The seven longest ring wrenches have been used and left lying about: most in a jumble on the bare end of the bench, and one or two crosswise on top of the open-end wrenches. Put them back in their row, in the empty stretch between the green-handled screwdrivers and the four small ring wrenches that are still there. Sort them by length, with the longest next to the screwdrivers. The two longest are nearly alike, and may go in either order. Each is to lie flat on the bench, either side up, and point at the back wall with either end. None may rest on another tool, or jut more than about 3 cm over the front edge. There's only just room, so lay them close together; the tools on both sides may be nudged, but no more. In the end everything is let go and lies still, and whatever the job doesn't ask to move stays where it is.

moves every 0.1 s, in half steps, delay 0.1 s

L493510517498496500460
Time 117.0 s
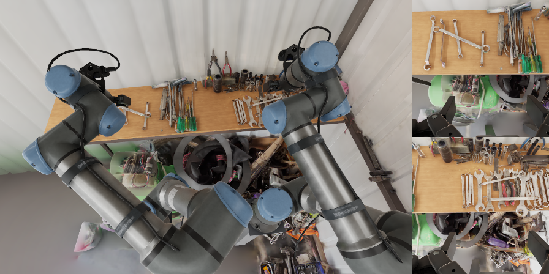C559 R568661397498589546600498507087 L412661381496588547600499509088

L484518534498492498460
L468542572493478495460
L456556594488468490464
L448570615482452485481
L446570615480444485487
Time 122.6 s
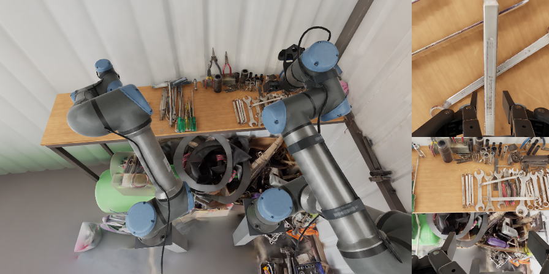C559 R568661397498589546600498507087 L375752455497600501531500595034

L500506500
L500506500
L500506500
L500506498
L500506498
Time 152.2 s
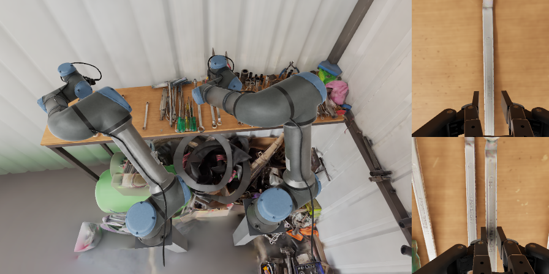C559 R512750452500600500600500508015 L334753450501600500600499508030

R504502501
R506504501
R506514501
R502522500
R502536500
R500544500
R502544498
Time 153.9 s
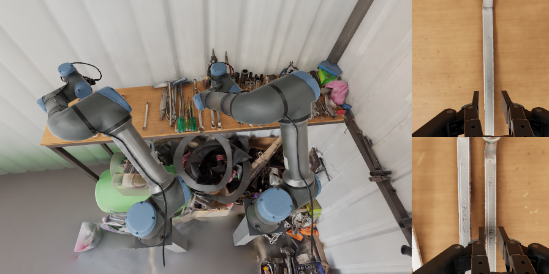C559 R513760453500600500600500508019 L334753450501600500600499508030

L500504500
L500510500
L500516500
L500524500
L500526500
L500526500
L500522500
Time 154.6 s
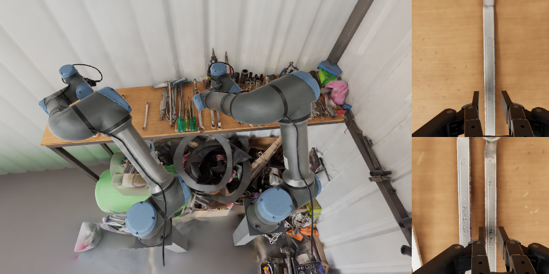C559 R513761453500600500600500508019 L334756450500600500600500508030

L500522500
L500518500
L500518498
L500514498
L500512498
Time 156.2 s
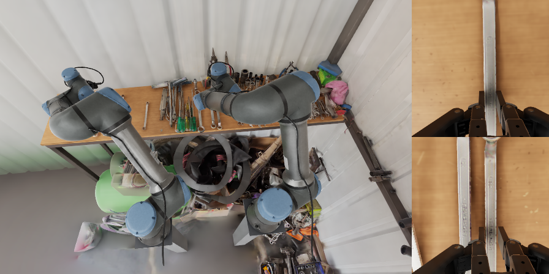C559 R513761452500600500600500508019 L334761450500600500600500508016

R519412505500508500500 L529420497
R537384510502514500500 L554394495
R584398518504538501509 L606412485
R616432521504556499509 L633446482
R640472525504576499508 L657478484
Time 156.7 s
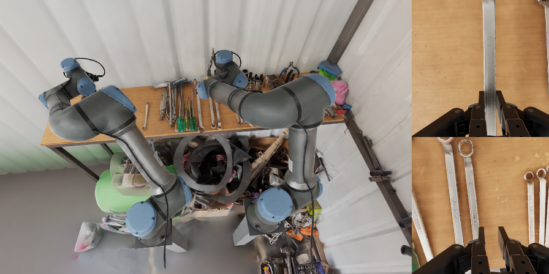C559 R522743454500600501600500494024 L346745448501600500600499508016

R634482522505582497500 L654486491
R628492523507586497500 L657492498
R626494521505588497500 L657494504
R628496521505588497500 L659494506
R630498524505586497500 L657496508
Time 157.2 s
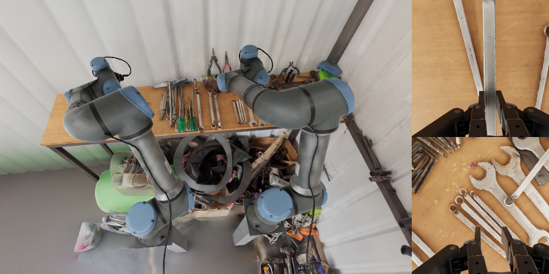C559 R549740458503600502580499440028 L378743446501600500600499508016

R638502525505578497500 L657496506
R646504526505572497500 L657494508502498500490
R628524521503550496500 L657494506
R607544518502530498500 L657494506
R559554512502510500500 L659496506
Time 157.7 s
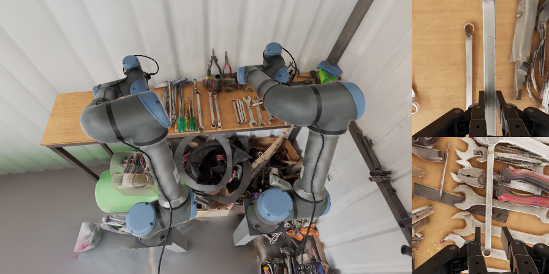C559 R582743463508600502530499405028 L417743448500600500600500509016

R529548509 L659496506
R504528503 L657496508
R502514500 L657496508
L657498508
L657498506
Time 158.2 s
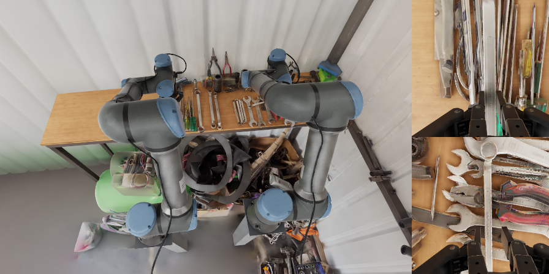C559 R587751465507600502527500404028 L453743449500600500600499509016

L657502508500498502490
L657504510
L643518518
L628530525
L580538530
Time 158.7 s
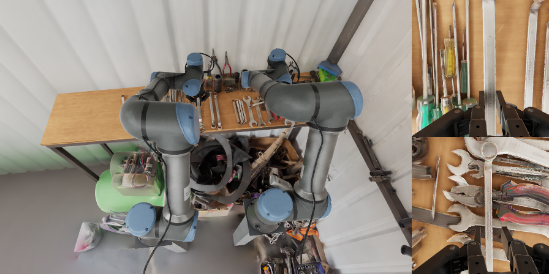C559 R587751465507600502527500404028 L488745452500600500600500509016

L544538528
L510522516
L505508507
hold
L502496502
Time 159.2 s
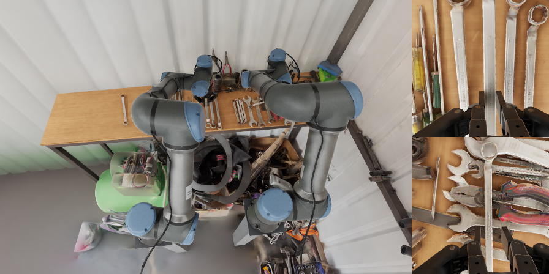C559 R587751465507600502527500404028 L496751455500600500600500509016

L502496502
L502496502
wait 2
L500510498
L499520496
L499536494
L499544496
L500546498
L500540498
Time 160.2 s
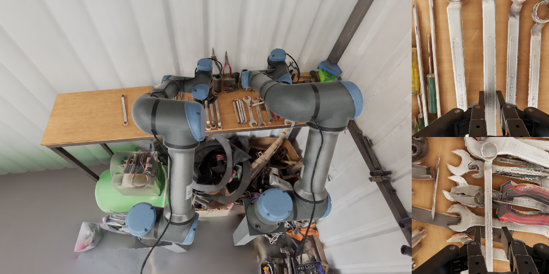C559 R587751465507600502527500404028 L496756455500600501600500509016

L500528498
L498516498
L498508498500500500514
L498508498500500500505
L498506498500500500505
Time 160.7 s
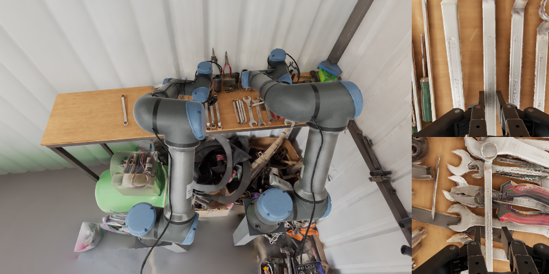C559 R587751465507600502527500404028 L496760455500600501600500509016

hold
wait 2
R496506499
R492512499
R492518499
R496522501
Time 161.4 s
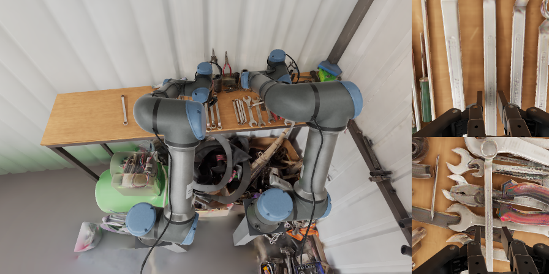C559 R587752465507600503527500404028 L496760455500600501600500509021

R500522502
R500522500
R500518500
R500518500
R502514500
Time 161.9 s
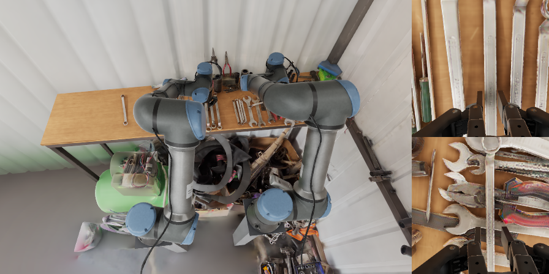C559 R586756465507600502527500404028 L496761455500600501600500509021

R502512500
R502510500
R500510500
R500506498498498500472
R500502498498498500472
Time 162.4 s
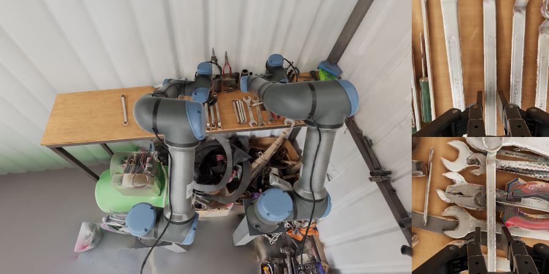C559 R587758465507600502528500404028 L496761455500600501600500509021

R500500500500498500473
R500500502500500500488
R500500502500500500489
R500500500500500500489
hold
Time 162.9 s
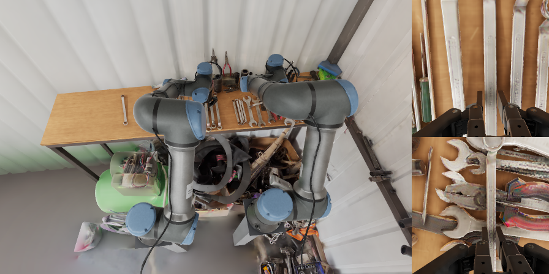C559 R587758465507600502528500404012 L496761455500600501600500509021

hold
hold
hold
R500476498 L500480500
R500454498 L500458500
R482408497500492500490 L477420502
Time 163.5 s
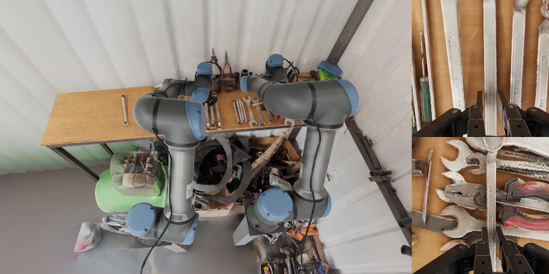C559 R587757464507600502528500404012 L496759455500600500600500509021

R462382496500484500490 L455398505
R417398486498456502490 L404414504500498498508
R386436479497434504490 L371446505500496498508
R368474474495412503490 L345480505500494500507
R376484475495408503490 L347488505500494500500
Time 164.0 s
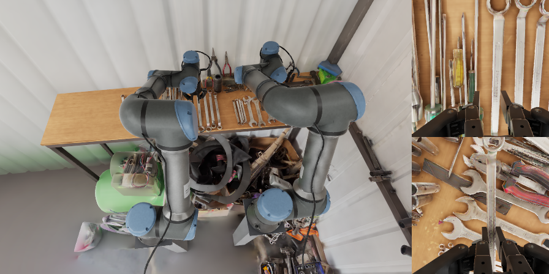C559 R572738461506600502555499417012 L478744456500600500599500511029

R382496476495404503490 L345496505500492500500
R382498476495404505490 L345496505500492500500
R376508475495406505490 L345496505500492500500
R372514475495408503490 L345496505500492500500
R381542474495428503490 L345496505500490500500
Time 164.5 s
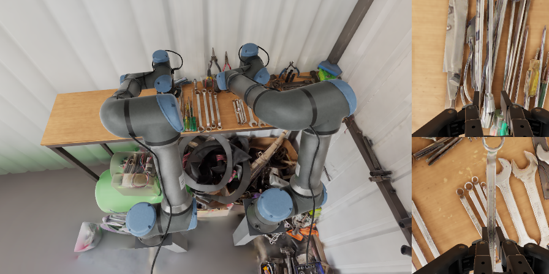C559 R547738457501600501595499470012 L446744456500600500599500516029

R392566476498444502490 L347496505500490500500
R434572485498474502490 L347498507500492500500
R465560492500488500490 L345498507500492500500
R494534501 L345500505500494500500
R496516499 L345498505500494500500
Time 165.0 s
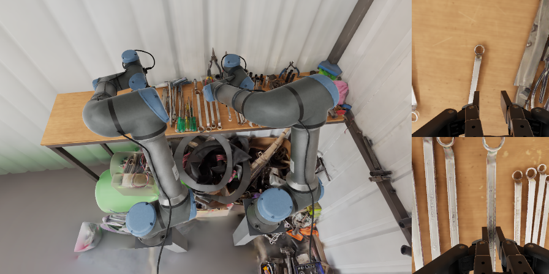C559 R527750452500600499600500507012 L407743458500600500597500524029

L345502505500496500500
L345504505500494500500
L372526503
L400546504
L449556504
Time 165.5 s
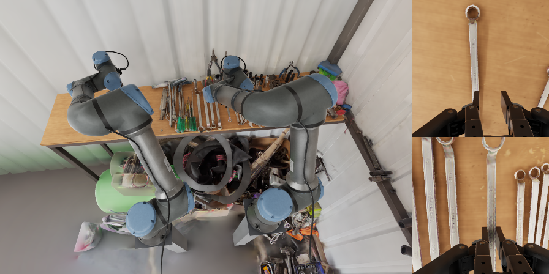C559 R527751452500600499600500507012 L374746458500600500596500527029

L477548502
L500528500
L502512500
hold
hold
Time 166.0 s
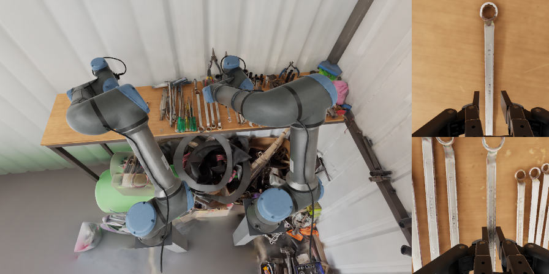C559 R527751452500600499600500507012 L370754459500600500596500527029

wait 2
R500510500
R500522500
R500536500
R500542500
R500540500
R500534500
R500522500
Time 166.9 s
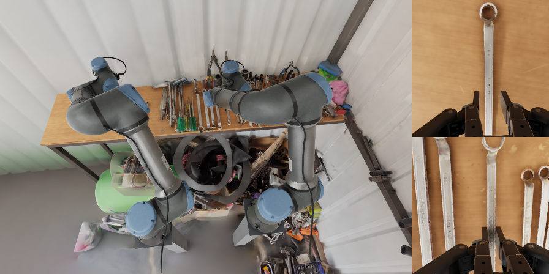C559 R527759452500600499600500507012 L370754459500600500596500527029

R500512498
R500504498500500500514
R502502500500500500505
R500500500500500500505
R502500500
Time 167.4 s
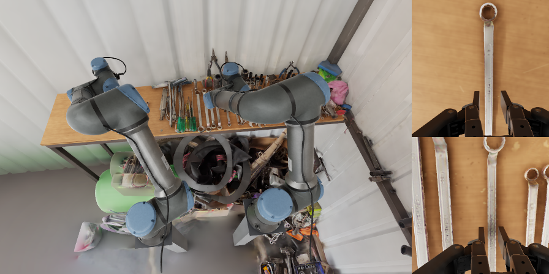C559 R527761452500600499600500507019 L370754459500600500596500527029

hold
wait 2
L500506500
L500512500
L500518500
L500522498
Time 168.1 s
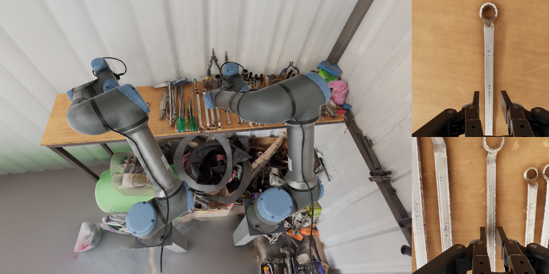C559 R527761452500600499600500507016 L370755459500600500596500527029

L500522498
L500522500
L500520500
L500518500
L500514498
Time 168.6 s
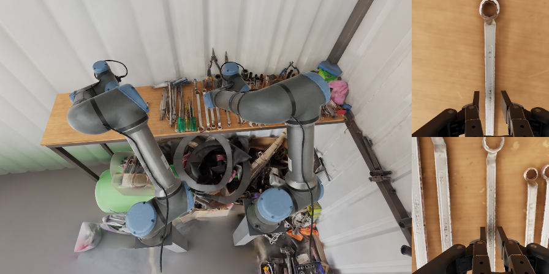C559 R527761452500600499600500507016 L370759459500600500596500527029

L500512498
L500510498
L500510500
L500506500500500500471
L500504500500500500471
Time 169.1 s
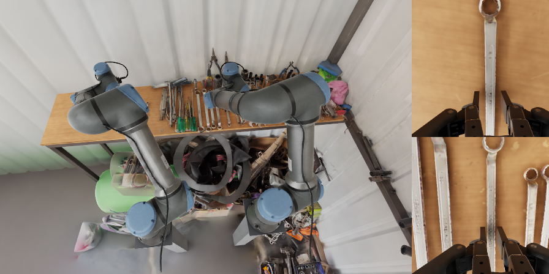C559 R527761452500600499600500507016 L370761459500600500596500527028

L500500500500500500472
L500500500500500500488
L500500500500500500488
L500500500500500500488
R500478500 L500478500
R500456500 L500456500
R517410497 L529418499
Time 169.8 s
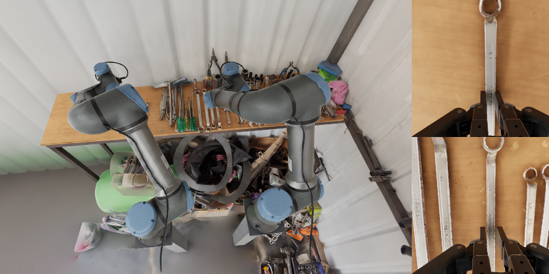C559 R527759452500600499600500507016 L370760459500600500596500527012

R534384493 L557398499
R571370488500500500540 L608416498500504500490
R594380481500500500540 L634448496
R620396475500498500540 L657480496500506500490
R626404474502498500540 L657488496502506500490
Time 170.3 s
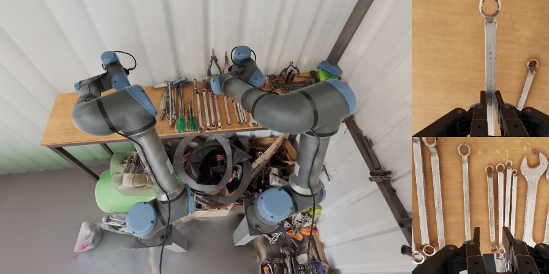C559 R540735449500600499600500508037 L389745458500600499597500525012

R634416474502498500540 L659496496502508500490
R638420474502500500531 L659496496500508500490
R642428473500498500518 L658496498500508500490
R643430471500498500505 L658496498500508500490
R634440472 L657496496502508500490
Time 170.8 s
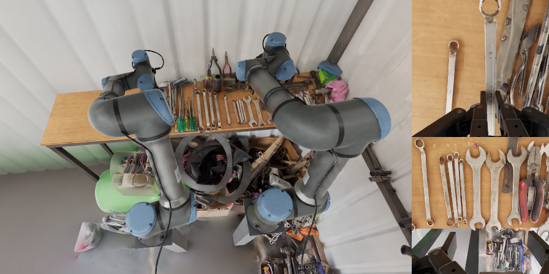C559 R571716443500600500600500509087 L426744457500600499598500520012

R626446474 L657496496502508500490
R592462483 L657496496500508500490
R565474487 L659496496500508500490
R527488494 L659496496500508500490
R512494498 L659500496500508500490
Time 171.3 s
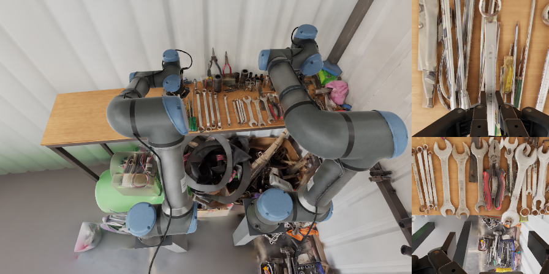C559 R594707439500600500600500509088 L462743456500600500599500513012

L658498498500506500490
L659500496500506500490
L659502496500506500490
L657506496
L644518498
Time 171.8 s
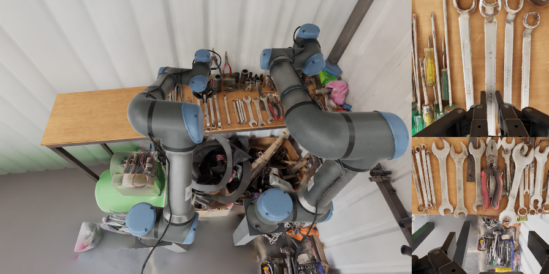C559 R595706439500600500600500509088 L498744456500600500600500508012

L631530495500502500490
L585540498
L549540498
L514524502
L506510501
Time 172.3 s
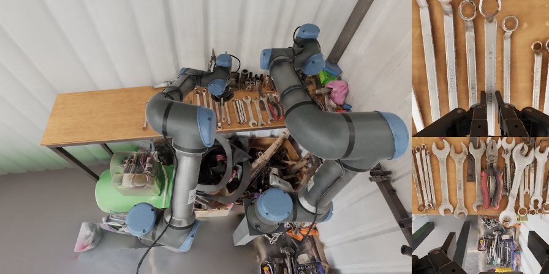C559 R595706439500600500600500509088 L519751455500600500600500507012

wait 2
L500510500
L500522502
L500536502
L500542500
L500540500
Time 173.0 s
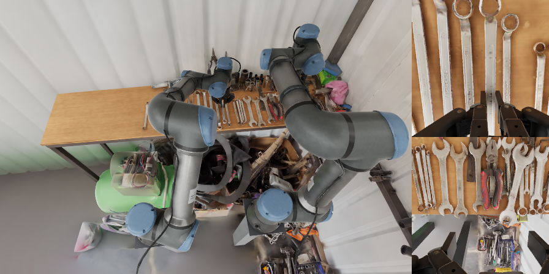C559 R595706439500600500600500509088 L520755455500600500600500507012

L500536500
L500522500
L498514498
L500504500500498500514
L500502500500498500505
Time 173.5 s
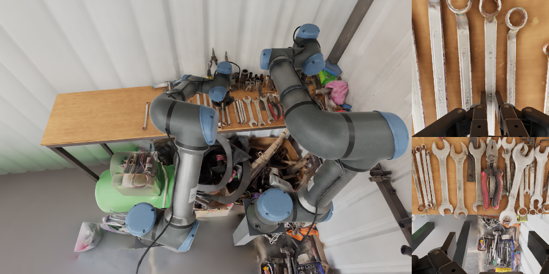C559 R595706439500600500600500509088 L520761455500600500600500507012

L500500500500498500505
hold
hold
hold
hold
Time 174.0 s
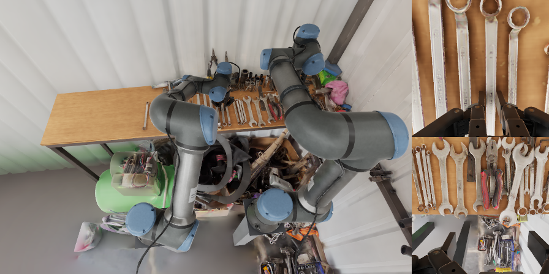C559 R595706439500600500600500509088 L520761455500600500600500508017

L500478500
L500456500
L476418500
L452396498
L399414495500502500511
L366450490500502500511
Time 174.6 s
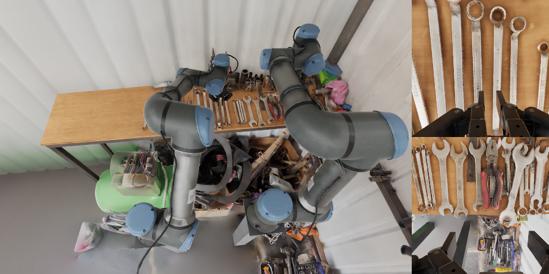C559 R595706439500600500600500509088 L514747455500600500600500508017

L340484487500502500510
L342490490
L342496490
L342498490500502500500
L340498487
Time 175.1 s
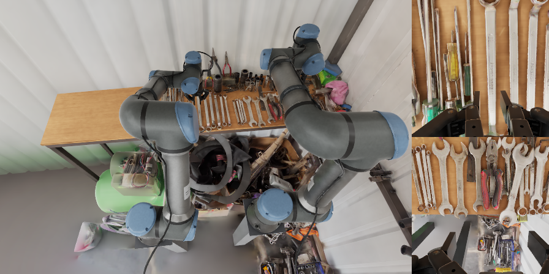C559 R595706439500600500600500509088 L480743452500600500600500507028

L340498487
L340498487500502500500
L342500490
L342500490500504500500
L340498489
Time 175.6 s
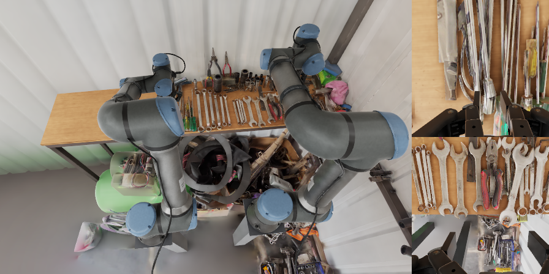C559 R595706439500600500600500509088 L444743449500600499600500505028

L340500487
L340504487
L366526490
L392546492
L444558497
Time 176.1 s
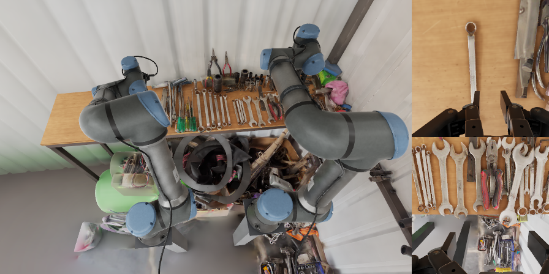C559 R595706439500600500600500509088 L412744447500600500600500504028

L476554498
L500534500
L500516500
hold
hold
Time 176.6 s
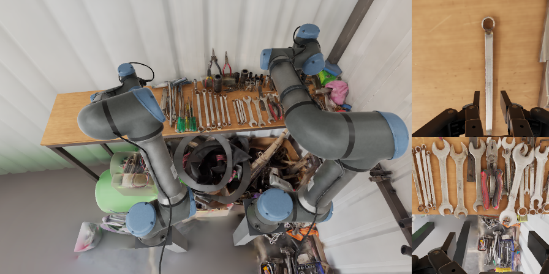C559 R595706439500600500600500509088 L405753447500600500600500504028

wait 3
L500502500
L502502502
L502510502
L502516500
L500520500
L500522500
L500522500
L500520500
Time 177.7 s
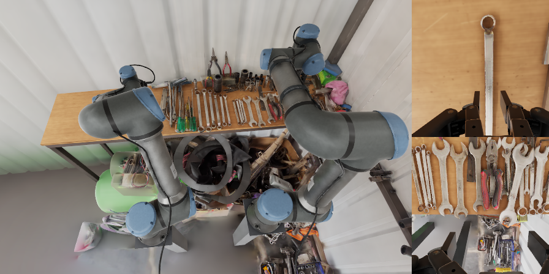C559 R595706439500600500600500509088 L405757447500600500600500504028

L500518498
L500516500
L500514500
L500510500
L500508500
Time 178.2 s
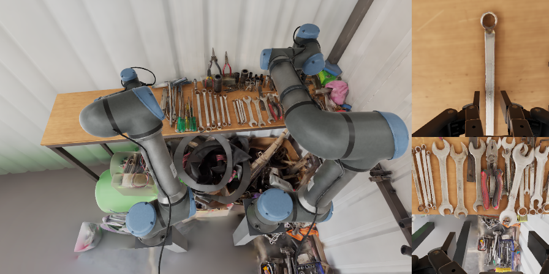C559 R595706439500600500600500509088 L405761447500600500600500504028

L500508500
L500504500500500500472
L500500500500500500472
L500500500500500500473
L500498500500500500488
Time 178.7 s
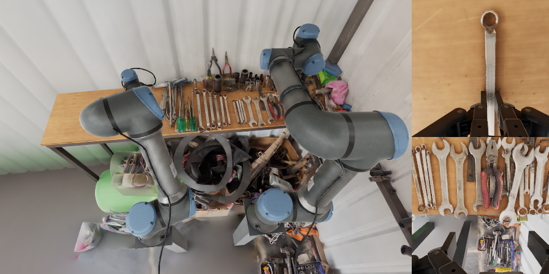C559 R595706439500600500600500509088 L405762447500600500600500504012

L500498500500500500488
L500498500500500500488
L500478500
L500458500
L518420503
L536398502
L586414504
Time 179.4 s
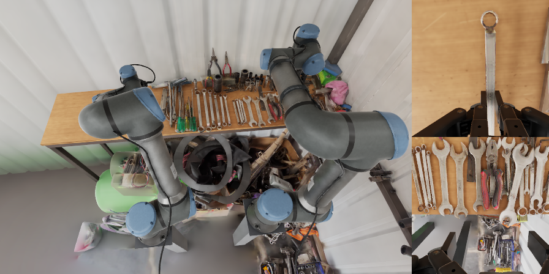C559 R595706439500600500600500509088 L407753447500600499600500504012

L623448504
L653482507
L655490506
L655498506500498500490
L653498505
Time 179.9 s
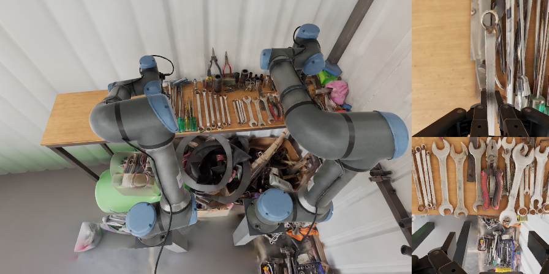C559 R595706439500600500600500509088 L432744448500600499600500504012

L653500507500496500490
L653502505
L655502506
L653500505500498500490
L653500507
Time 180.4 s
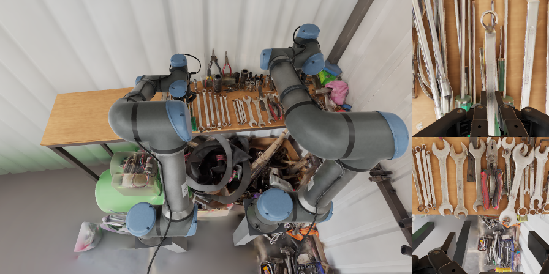C559 R595706439500600500600500509088 L471744449500600500600500506012

L653500507500496500490
L655502506
L655502506
L653506505
L653508507500498500490
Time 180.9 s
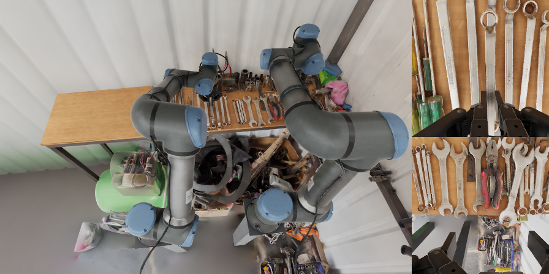C559 R595706439500600500600500509088 L506744451500600500600500507012

L639522505
L627532505
L581542501
L546542502
L512528500
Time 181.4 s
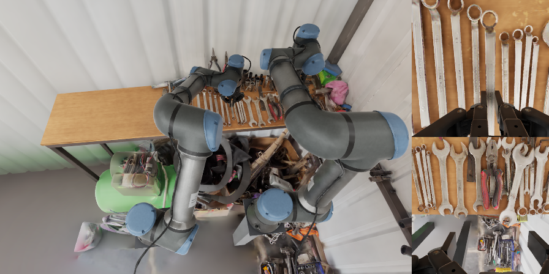C559 R595706439500600500600500509088 L533749452500600500600500508012

L504514501
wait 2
L500512502
L502522502
L500536500
L500542500
